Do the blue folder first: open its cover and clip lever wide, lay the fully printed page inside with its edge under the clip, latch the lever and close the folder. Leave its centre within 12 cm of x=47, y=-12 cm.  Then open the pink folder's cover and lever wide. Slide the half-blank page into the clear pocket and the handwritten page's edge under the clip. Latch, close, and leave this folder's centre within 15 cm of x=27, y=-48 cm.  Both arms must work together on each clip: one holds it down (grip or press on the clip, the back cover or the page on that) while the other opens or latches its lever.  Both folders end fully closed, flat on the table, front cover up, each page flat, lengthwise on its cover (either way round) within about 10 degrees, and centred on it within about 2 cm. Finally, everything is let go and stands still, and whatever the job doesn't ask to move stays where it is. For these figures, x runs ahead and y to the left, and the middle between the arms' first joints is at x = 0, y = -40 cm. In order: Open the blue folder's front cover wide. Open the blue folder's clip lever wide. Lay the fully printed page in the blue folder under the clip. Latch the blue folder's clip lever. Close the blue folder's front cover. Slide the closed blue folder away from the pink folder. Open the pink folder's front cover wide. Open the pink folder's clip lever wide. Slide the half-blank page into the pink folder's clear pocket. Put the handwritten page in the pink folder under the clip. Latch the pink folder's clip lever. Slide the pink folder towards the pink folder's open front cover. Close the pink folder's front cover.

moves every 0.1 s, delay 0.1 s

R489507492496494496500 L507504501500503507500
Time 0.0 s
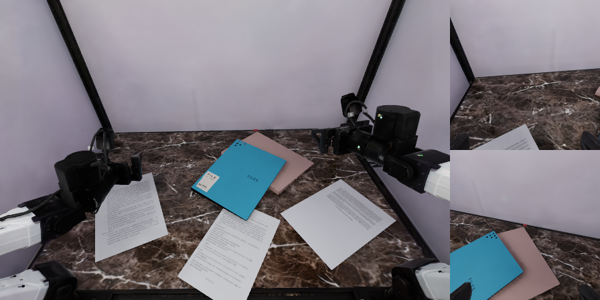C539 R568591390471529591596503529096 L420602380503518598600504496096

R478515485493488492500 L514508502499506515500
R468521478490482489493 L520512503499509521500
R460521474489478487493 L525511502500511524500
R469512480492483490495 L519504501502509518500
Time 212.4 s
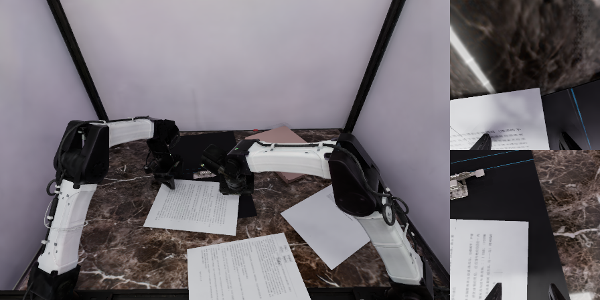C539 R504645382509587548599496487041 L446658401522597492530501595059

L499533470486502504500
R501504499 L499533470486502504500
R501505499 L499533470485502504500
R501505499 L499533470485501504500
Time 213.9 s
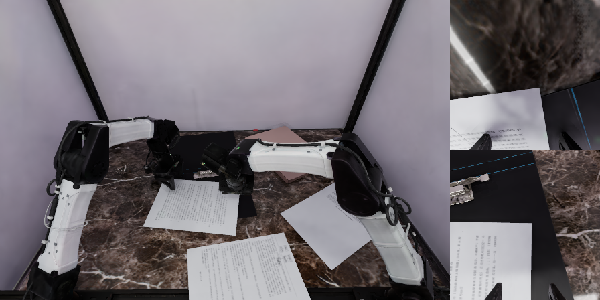C539 R504646382507587548599499487041 L446658401522597492530501595059

R500531499 L499533470485501504500
R501531499 L499533470486501504500
R502532498498501497500 L499533470485501504500
R503529498498501497500 L499533470485502504500
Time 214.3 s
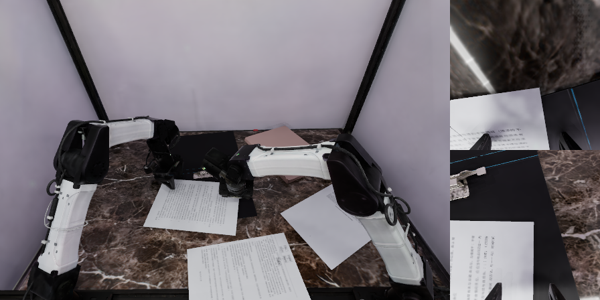C539 R503650383506587549599500486041 L446658401522597492530501595059

R503527498498501497500 L499533470486502504500
R504525497498500497500 L499533470486502504500
R504525497498500497500 L499533470485501504500
R504526497498500497500 L499533470485501504500
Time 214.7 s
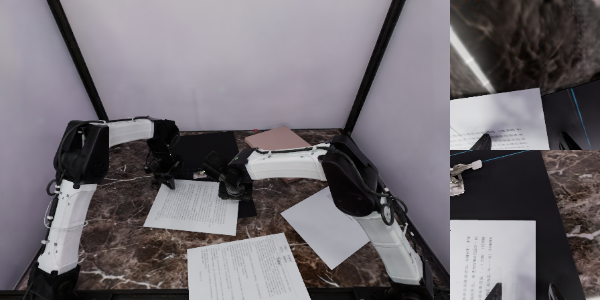C539 R503653383506587549599501486041 L446658401522597492530501595059

R504526497498500496500 L499533470486501504500
R504524497498500496500 L499533470486502504500
R505522497498500496500 L499533470485502504500
R505519497498500496485 L499533470485502504500
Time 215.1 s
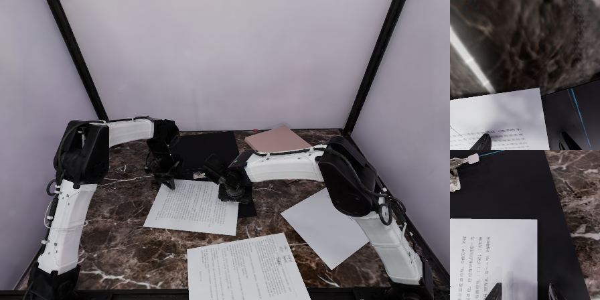C539 R503655383506587549599501486041 L446658401522597492530501595059

R506517497498500496485 L499533470485501504500
R506517496498500496490 L499533470485501504500
R506517496498500496500 L499533470485501504500
R506516497498500496500 L499533470486502504500
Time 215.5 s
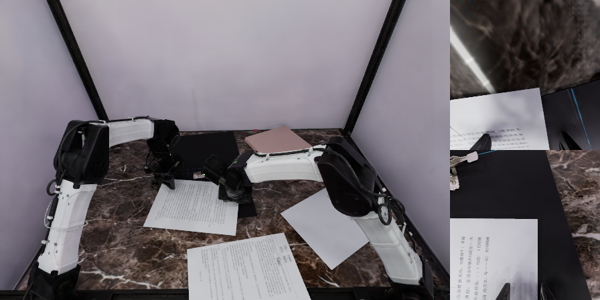C539 R503656383506587549599501486027 L446658401522597492530501595059

R504511498499500497500 L499533470486502504500
R503507498499500498486 L499533470485502504500
R503507498499500498486 L499533470485501504500
R503507498499500498491 L499533470486501504500
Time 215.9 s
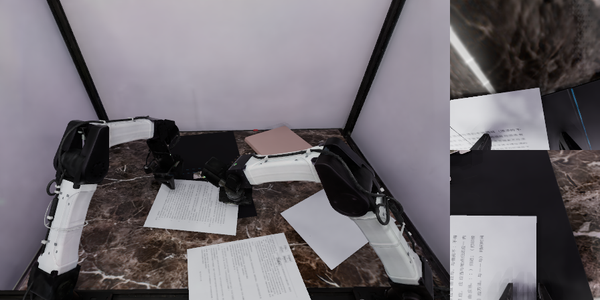C539 R503658383508587549599499486018 L446658401522597492530501595059

R502507498 L499533470485501504500
R502507497 L499533470486502504500
R502506498 L499533470486502504500
R502506498498500499486 L499533470485502504500
R502506497498500499486 L499533470485501504500
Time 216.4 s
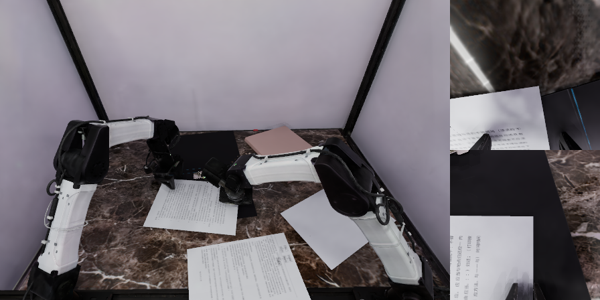C539 R504658383508587549599499486011 L446658401522597492530501595059

R500506497498500500492 L499533470485501504500
R500506497498500500492 L499533470486501504500
R500506497498500500492 L499533470486502504500
R500506497 L499533470485502504500
R500506497 L499533470485502504500
R500506497 L499533470485501504500
R500506497 L499533470486501504500
R500506497 L499533470485501504500
R500506497 L499533470485502504500
R500506497 L499533470486502504500
R500506498 L499533470486502504500
R501502498 L499533470485501504500
R501497499498499500492 L499533470485501504500
R503496503498497500492 L499533470485501504500
R505494507498495500492 L499533470486502504500
R507494512498493500492 L499533470486502504500
R509494516498491500492 L499533470486502504500
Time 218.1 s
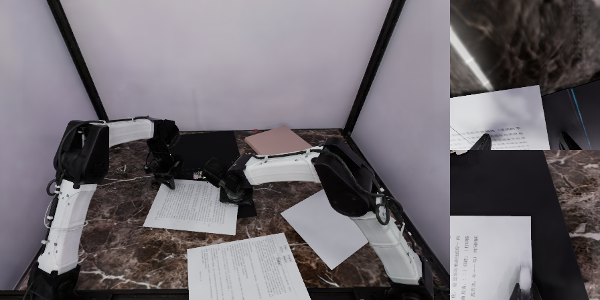C539 R504658383509587549599498486008 L446658401522597492530501595059

R511494520498489500492 L499533470485501504500
R513495521498488500492 L499533470485501504500
R514494521498488499492 L499533470485501504500
R516494520498489499492 L499533470486502504500
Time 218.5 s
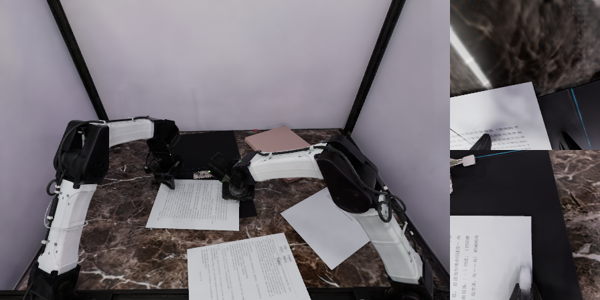C539 R505658387503587549600500494008 L446658401522597492530501595059

R517495519498489498492 L499533470485502504500
R518495518499490498492 L499533470485502505500
R517495514499492497492 L498533470485501505500
R517495512499493496492 L498533470486501505500
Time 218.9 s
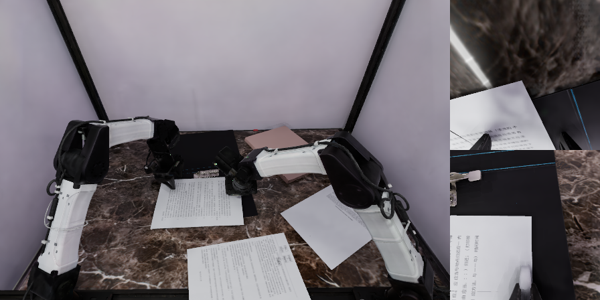C539 R506658392498587549600501502008 L447658401523597492530501595059

R517495511498494496492 L498533470486501505500
R518496510498494496492 L497533470486502505500
R518496511498494496492 L497533470486502506500
R519496511499494496492 L497533470486502506500
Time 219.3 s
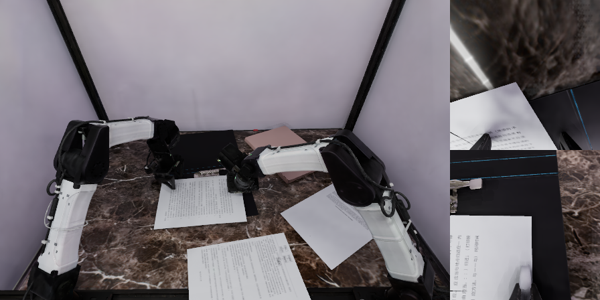C539 R507658395495587549600502507008 L447658401523597492530501595059

R519496511499494496492 L497533470486501506500
R519496508499496496492 L497533470486501506500
R518496506498497496492 L496533470486502506500
R517496503498498496492 L496533470486502506500
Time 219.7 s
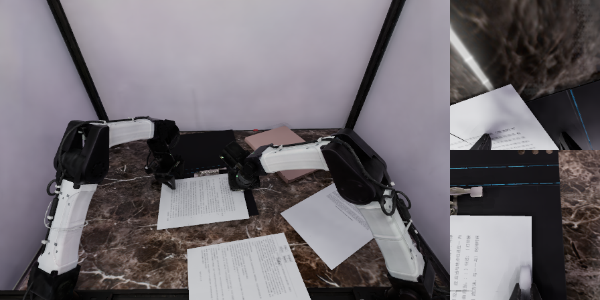C539 R507658397493586550599502511008 L447658401523597492531501595059

R517496502498499496492 L496533470486502506500
R517496502498499496492 L496533470486501506500
R517496502498499496492 L496533470486501506500
R517496502498499496492 L496533470486501506500
R517496502498499496492 L496533470486502506500
R517496502498499496492 L496533470486502506500
R515495501498499496492 L496532470484502506500
R513494501498499496492 L496532470482501507500
R511494501498499496492 L496531470481501507500
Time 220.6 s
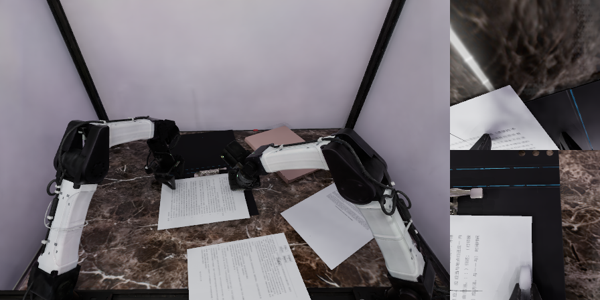C539 R507658398492586550599502512008 L447658401523597491531501595059

R509493501498500496492 L496531470480501508500
R507492501498500496492 L496531470480502508500
R504491501498500496492 L496531470480502508500
R504491502498500497492 L496531470482502507500
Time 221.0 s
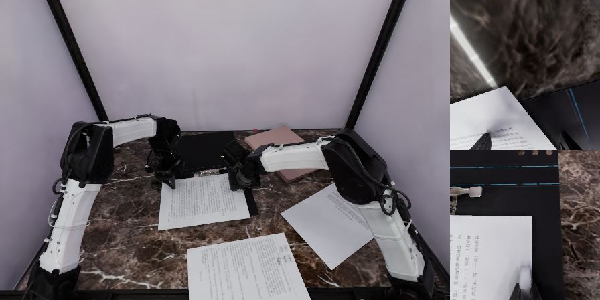C539 R508658397493587549599501512008 L447657401521597486530507595059

R504491502 L496532470483502506500
R507491503500499498492 L496532470484501506500
R509492504 L496532470484501506500
R512492505 L496532470485501506500
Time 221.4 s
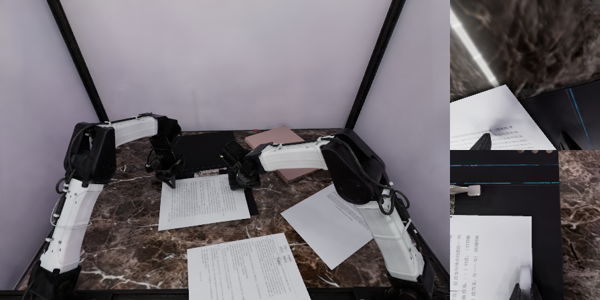C539 R508658397494588548599500512008 L447657401521597485530509595059

R515492506500498498492 L496532470485502506500
R517493507 L496532470485502506500
R520493508 L496532470485502506500
R519492508 L496532470485501506500
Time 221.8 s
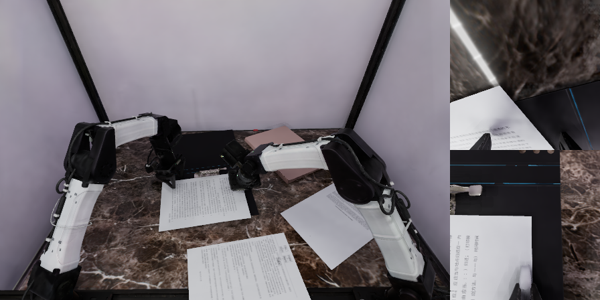C539 R508658398493587548599500514008 L447657401521597485530509595059

R522493508499499498492 L496532470485501506500
R523493507 L496532470485502506500
R522493506 L496532470485502506500
R520493505499500497492 L496532470485502506500
